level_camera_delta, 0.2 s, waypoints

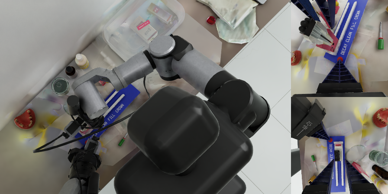R -211 1343 171, -18 96 -19, -74 0 67, 36. L -226 1411 87, -3 74 67, 90 31 -30, 0. Camera 1439, 0 98 19, 100 0 0

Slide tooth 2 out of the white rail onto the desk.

R500516497500500499501 L500500500
